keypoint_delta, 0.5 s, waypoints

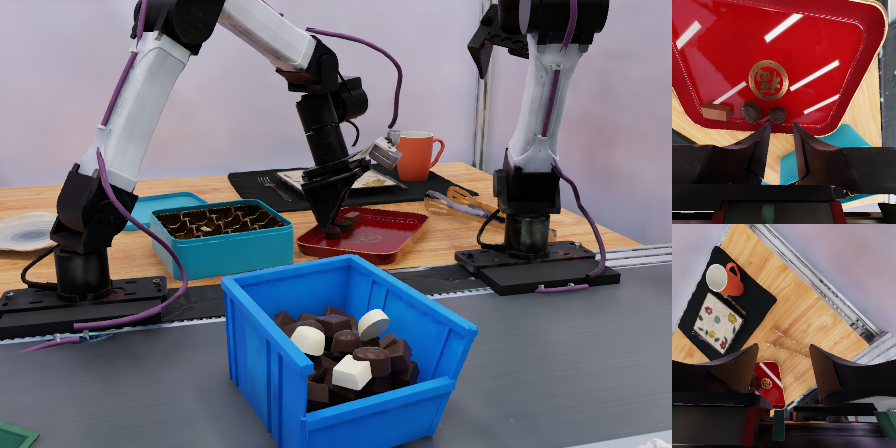R 303 96 1242, 21 74 64, 83 21 -52, 84. L -9 316 1093, 32 94 -11, -26 -3 -96, 36. Camera 354, 0 29 96, 100 0 0

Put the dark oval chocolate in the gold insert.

R500499500500501500500501500 L505493503508498505507496496
